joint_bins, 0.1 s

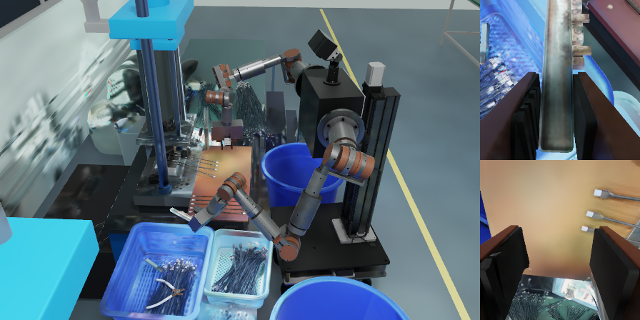R joints -16 85 28 -79 65 121 -14, 384 -132 139, 1 -21 -98, 100 1 1, 39. L joints -109 -75 100 -118 -34 101 7, 525 329 78, 34 -41 -85, -73 -69 4, 17. Camera 492 1561 1219, -8 -82 -56, -99 10 0

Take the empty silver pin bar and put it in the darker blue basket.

130 128 126 128 130 127 129 140 124 126 123 137 140 128 120 0
